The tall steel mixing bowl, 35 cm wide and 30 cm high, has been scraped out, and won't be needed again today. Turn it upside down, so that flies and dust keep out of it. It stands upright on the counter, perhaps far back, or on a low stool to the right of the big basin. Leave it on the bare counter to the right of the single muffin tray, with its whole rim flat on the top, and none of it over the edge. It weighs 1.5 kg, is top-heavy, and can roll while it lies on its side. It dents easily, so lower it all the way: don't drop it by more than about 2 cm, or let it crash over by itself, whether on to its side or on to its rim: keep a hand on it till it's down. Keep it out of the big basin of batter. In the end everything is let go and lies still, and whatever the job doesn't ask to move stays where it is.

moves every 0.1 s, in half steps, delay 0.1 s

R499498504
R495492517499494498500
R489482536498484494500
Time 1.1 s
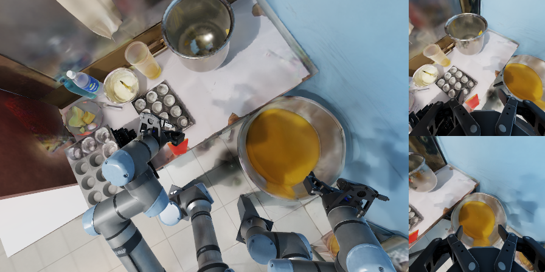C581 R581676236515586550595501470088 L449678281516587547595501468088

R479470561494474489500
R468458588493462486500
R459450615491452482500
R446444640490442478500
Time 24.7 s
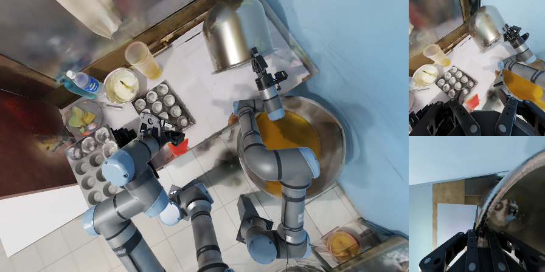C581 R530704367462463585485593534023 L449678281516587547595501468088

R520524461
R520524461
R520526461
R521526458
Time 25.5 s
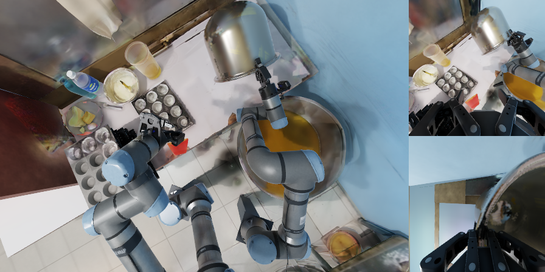C581 R534708358462462585485593535020 L449678281516587547595501468088

R516528469
R515528471
R513526472
R512524474
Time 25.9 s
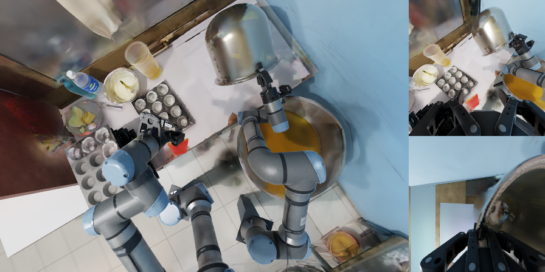C581 R536710354462462585485593535020 L449678281516587547595501468088

R513522476
R512522479496500499490
R510520481
R509518484
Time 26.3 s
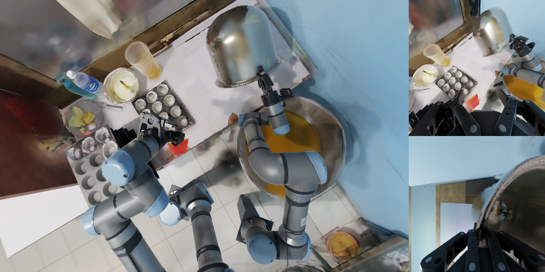C581 R538712350462463585485593534019 L449678281516587547595501468088

R508518487
R509518488
R507516489
R507516491
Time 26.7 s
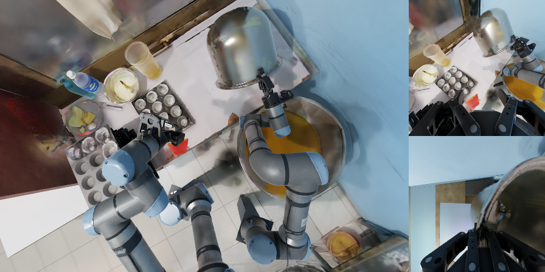C581 R538713349462463585485593534019 L449678281516587547595501468088

R507516491
R505514492
R505514492
R506514494
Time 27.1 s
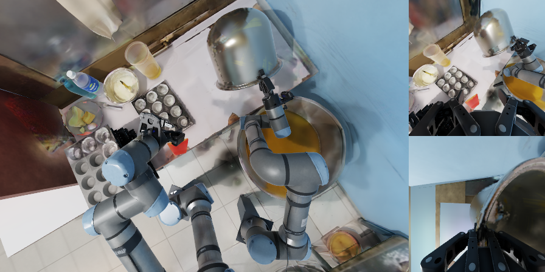C581 R539714348462463585485593534019 L449678281516587547595501468088

R504514494
R504514494
R504514494
R504514494
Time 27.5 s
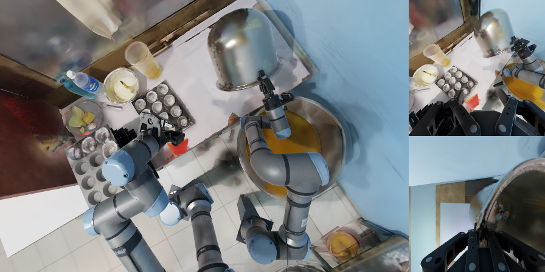C581 R539715347462463585485593534019 L449678281516587547595501468088

R504514494
R506514494
R506514494
R506514494
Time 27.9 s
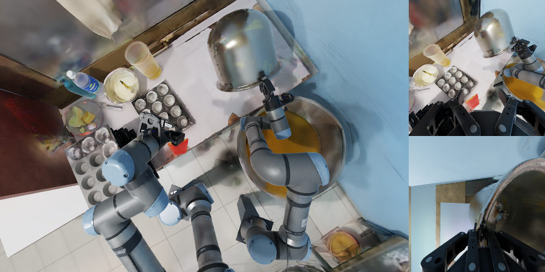C581 R539715346462463585485593534019 L449678281516587547595501468088

R505514496
R503512497
R504512499
R502512499
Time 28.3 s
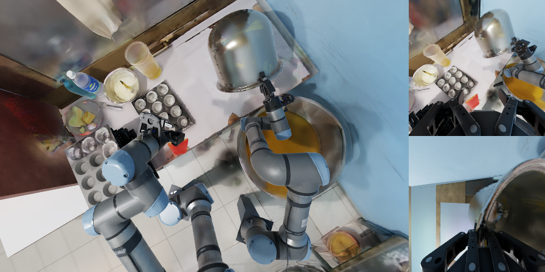C581 R540716345462463585485593534019 L449678281516587547595501468088

R502512499
R502510499
R503510501
R501508502
R501508502
R499506503
R499504503
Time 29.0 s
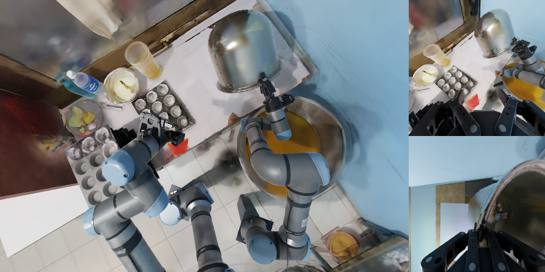C581 R540716345463464585485593533018 L449678281516587547595501468088

R499504503
hold
hold
hold
hold
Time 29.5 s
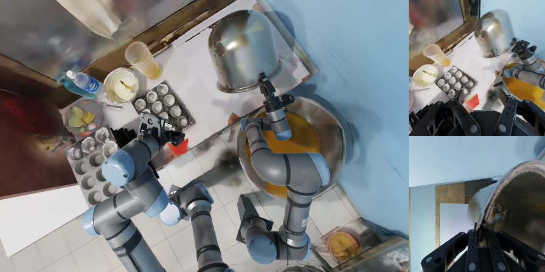C581 R540717345463464585485593533018 L449678281516587547595501468088

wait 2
R494490502492498496540
R492480501485496493540
R485466501474490488540
R482452496469484484540
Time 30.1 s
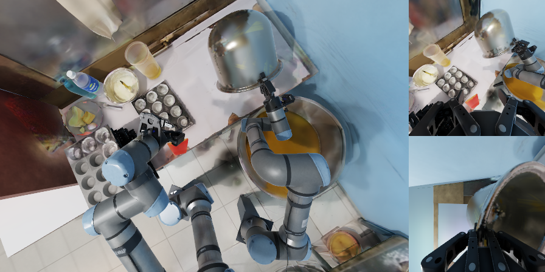C581 R540717346461469587487595528026 L449678281516587547595501468088

R483466487469480479540
R484486478472476476540
R486504473478476474533
R487518469483476472529
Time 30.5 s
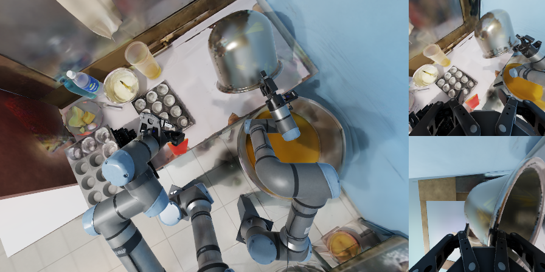C581 R538714345453482587492598516061 L449678281516587547595501468088

R488526468492478471523
R488530468496480472510
R488532468501480472500
R491522476501486478500
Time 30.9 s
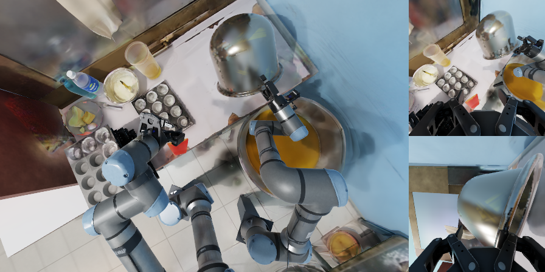C581 R537718341443494582504599510087 L449678281516587547595501468088

R491522476505486479500
R492522473507486478500
R492524471511486477500
R491528469510484475500
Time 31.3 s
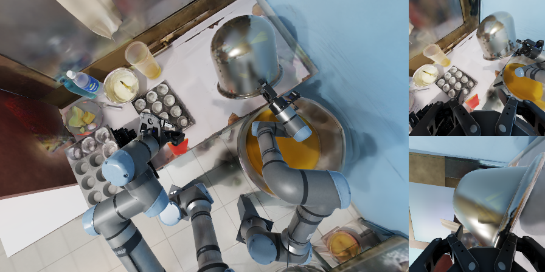C581 R536721338438498578512598513087 L449678281516587547595501468088

R491532469514484474500
R491534469515484471500
R488534468519486470500
R490530472516488475500
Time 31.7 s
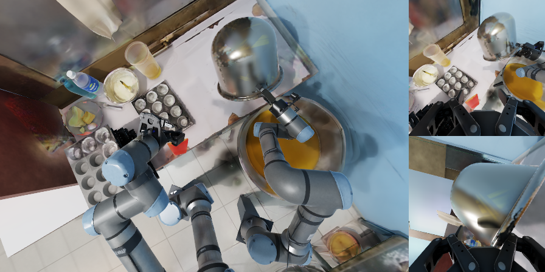C581 R535725334434500575521596518087 L449678281516587547595501468088

R490530472518488474500
R492530471521488475500
R492532471522486473500
R493528475519488476500
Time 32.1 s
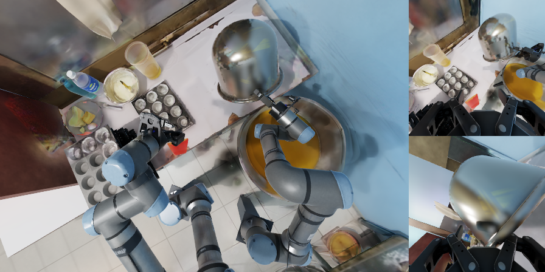C581 R534729330430503571531591527087 L449678281516587547595501468088

R493530475521490475500
R493532475521490475500
R494534472523490475500
R495530474522490477500
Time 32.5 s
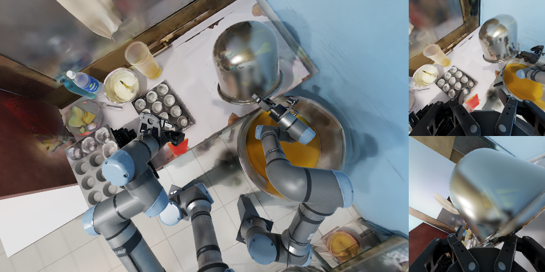C581 R533733327427504568539585536087 L449678281516587547595501468088

R495532474522490477500
R495534474522490477500
R495536474523490475500
R496534476522492477500
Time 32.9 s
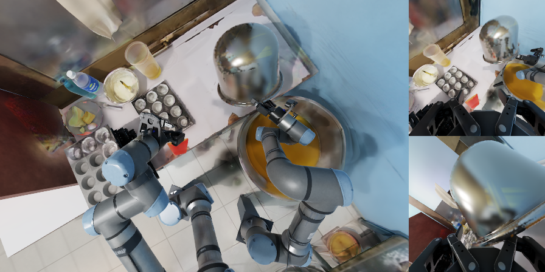C581 R533738324425505566545577545087 L449678281516587547595501468088

R498536475523492477500
R498536475523492477500
R498538475525492476500
R498536477523492477500
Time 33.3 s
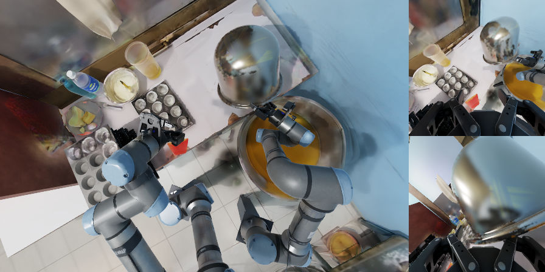C581 R533742321423507564551568553087 L449678281516587547595501468088

R498536477523492477500
R499538479523492477500
R499538479525492476500
R499538479524492479500
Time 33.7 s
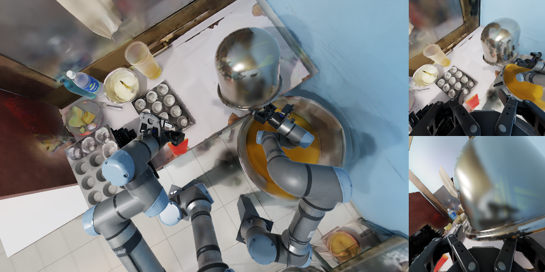C581 R533747319422509562555557561087 L449678281516587547595501468088

R500538481524492479500
R500540481523494477500
R500542481525494476500
R500540483525496476500
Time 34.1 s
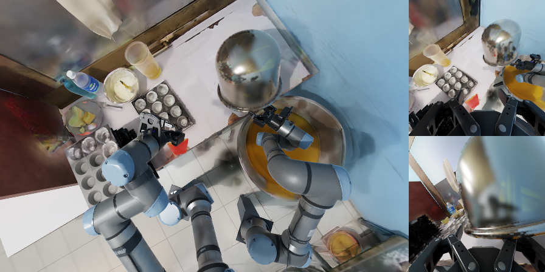C581 R533752316421510561558546567087 L449678281516587547595501468088

R500542483525496476500
R501542485525498476500
R502544487525498474500
R502542489523498477500
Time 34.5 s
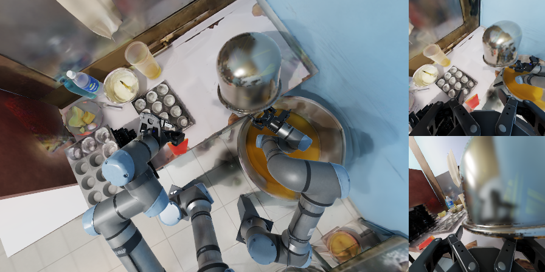C581 R533758314422512561561533572087 L449678281516587547595501468088

R503542490523500475500
R503542490521500475500
R504544492521500475500
R504544492521500475500
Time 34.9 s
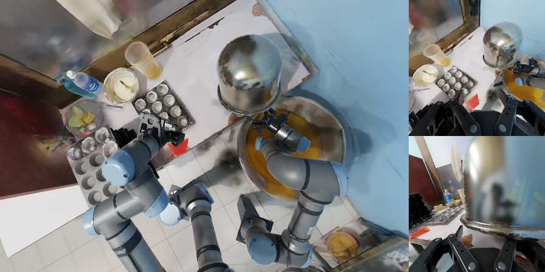C581 R533762313423514562563522574087 L449678281516587547595501468088

R502538493518500479500
R501538496512502481500
R501538496509504484500
R501542497507506485500
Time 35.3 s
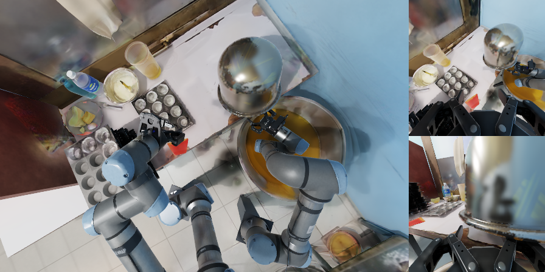C581 R534768312425517564566510575087 L449678281516587547595501468088

R501544497505508483500
R501546497505508483500
R501546497505508483500
R502538499503506486500
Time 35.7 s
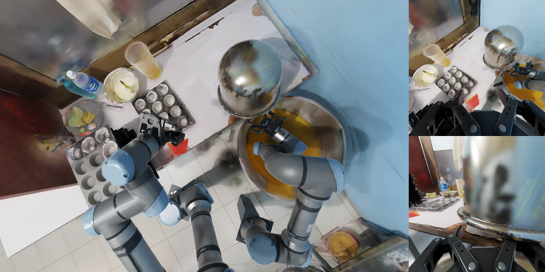C581 R535774312428521567569504573087 L449678281516587547595501468088

R502538499500506487500
R502540499498508488500
R502542499494508489500
R502546499492508490500
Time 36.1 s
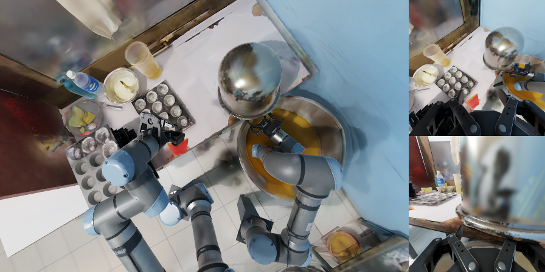C581 R535779311432525569571501570087 L449678281516587547595501468088

R500546500492508490500
R500548500492510490500
R501540502492508490500
R508528493489508487500
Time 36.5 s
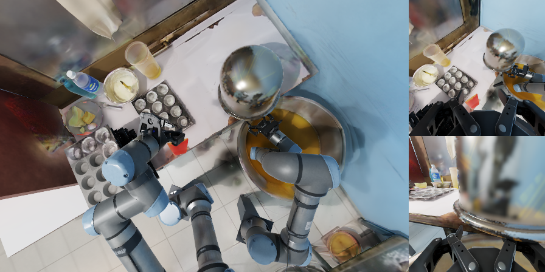C581 R536785311436530570574501567087 L449678281516587547595501468088

R518518485486506484500
R526508478481506481500
R528498477483504483500
R532496476484504485500
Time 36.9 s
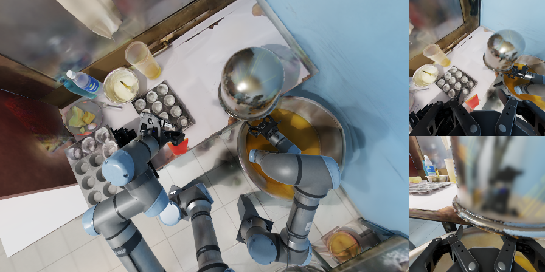C581 R538788309440539570576501565087 L449678281516587547595501468088

R536494476486506486500
R538494476487506488500
R537492478490506489500
R539492479493506492500
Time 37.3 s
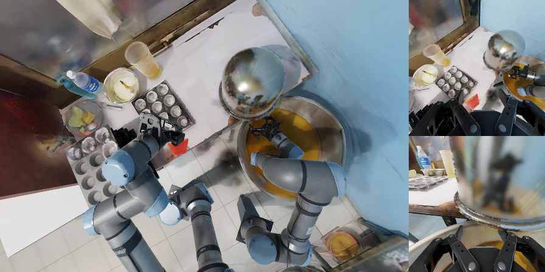C581 R542789306444547568578501563087 L449678281516587547595501468088

R540492481496506495500
R543492483499506496500
R541494483499506498500
R548482485500510500500
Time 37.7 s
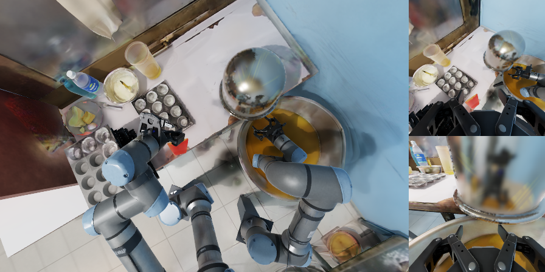C581 R547788303447550568579501561087 L449678281516587547595501468088

R555472489500512500500
R557452499502514499500
R556438507502516499500
R552428513502516499500
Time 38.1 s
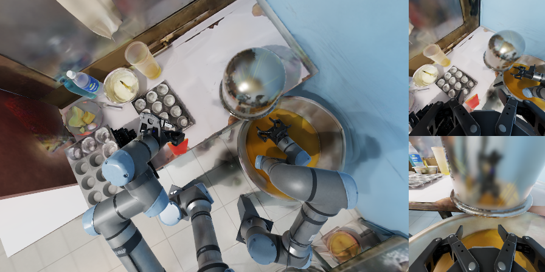C581 R553786302450550571582501557087 L449678281516587547595501468088

R547420519502516499500
R541426519500514500500
R534434518500512500500
R524452513500508500500
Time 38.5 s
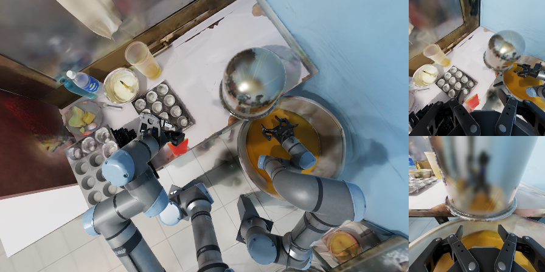C581 R559777304455550574586500551087 L449678281516587547595501468088

R513468508
R508480505
R503488503
R501492504
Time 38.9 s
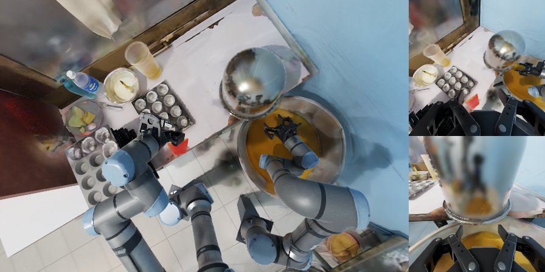C581 R561774305457550575587501550087 L449678281516587547595501468088

R501494502
R501494502
R501496502
hold
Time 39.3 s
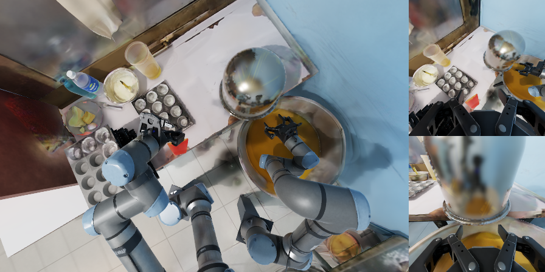C581 R561773305457550575587501549087 L449678281516587547595501468088

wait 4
R493500509
R486502520500496500500
R480502528
R474502535500494500500
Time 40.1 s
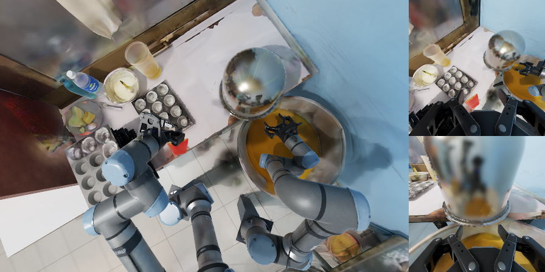C581 R561772306457550575587500550087 L449678281516587547595501468088

R471504538500494500500
R469504539500492500500
R469504539500492500500
R475504532500494500500
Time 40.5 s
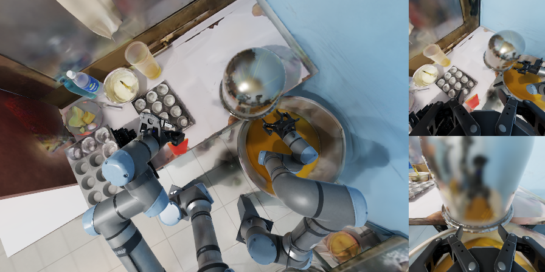C581 R557772311455550574585500552087 L449678281516587547595501468088

R475504532
R475504532498494501500
R480504526
R481504524
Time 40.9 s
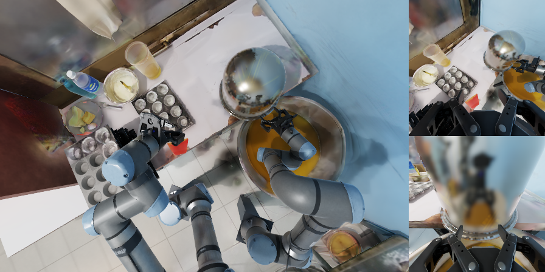C581 R555772315453550573584500554087 L449678281516587547595501468088

R482504521
R480504526
R477506530
R474506535
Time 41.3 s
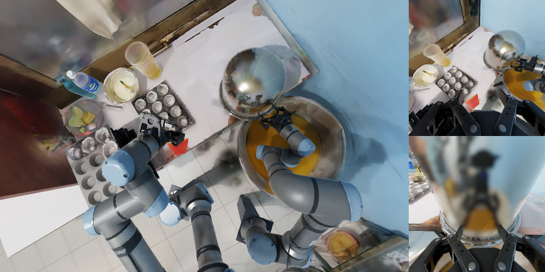C581 R553772318452550572583500555087 L449678281516587547595501468088

R471506538
R472504540
R470504541
R470504541
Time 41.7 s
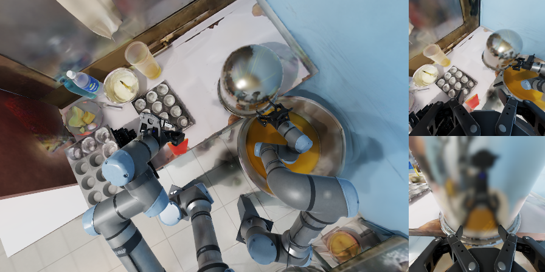C581 R550772323452550572583500555087 L449678281516587547595501468088

R475504532
R475504532
R475504532
R472504535
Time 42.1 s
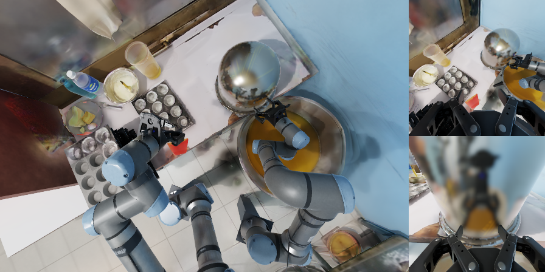C581 R547772327452550572583500555087 L449678281516587547595501468088

R471506538
R470506541
R470506541
R470506541
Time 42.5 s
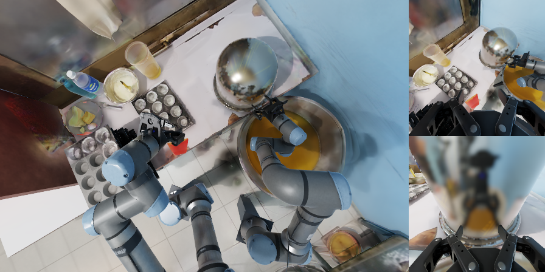C581 R544772332452550572583500555087 L449678281516587547595501468088

R475504532
R475504532
R475504532
R472504535
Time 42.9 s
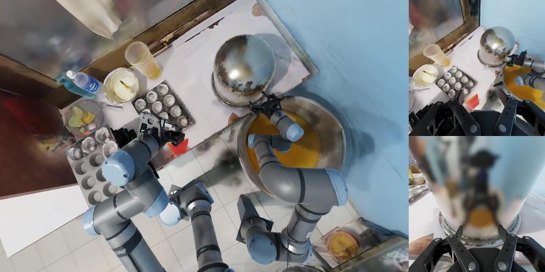C581 R541772336452550572583500555087 L449678281516587547595501468088

R471506538
R470506541
R470506541
R470506541
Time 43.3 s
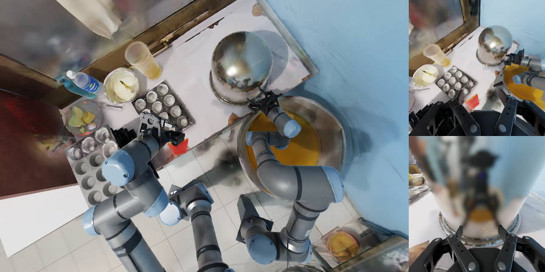C581 R538772340452550572583500555087 L449678281516587547595501468088

R475504532
R478504527
R481504524
R490502512
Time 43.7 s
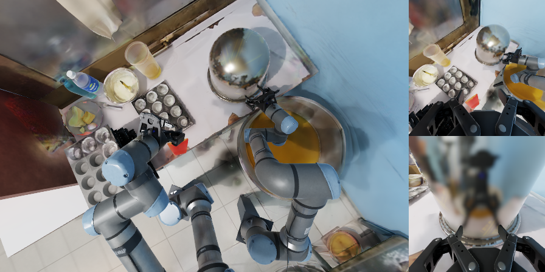C581 R536772344452550572583500555087 L449678281516587547595501468088

R496500501
R507484485
R515466471
R529436451
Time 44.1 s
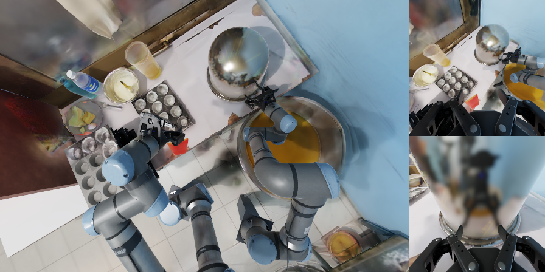C581 R535771344452550572583500555087 L449678281516587547595501468088

R541414436
R551392422
R555378412
R556378414
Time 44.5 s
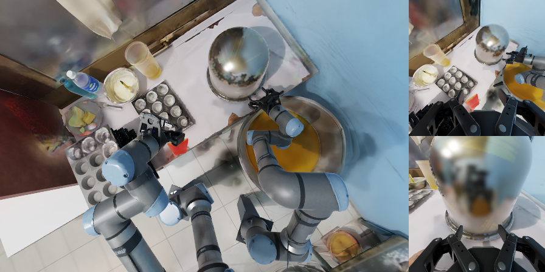C581 R539762338452550572583500555087 L449678281516587547595501468088

R553382417
R543404431
R533424445
R521450463
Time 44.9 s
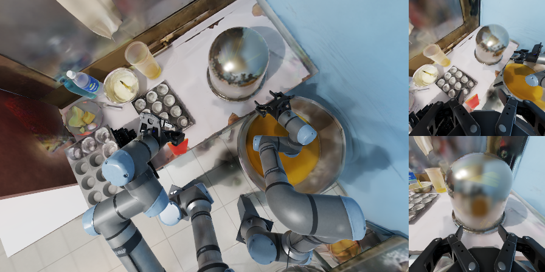C581 R546746328452550572583500555087 L449678281516587547595501468088

R513470478
R506484487
R504494492
R501498496
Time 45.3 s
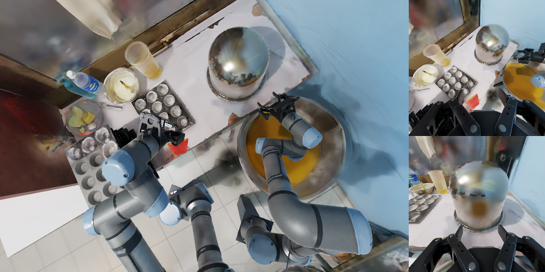C581 R548743325452550572583500555087 L449678281516587547595501468088

hold
hold
hold
hold
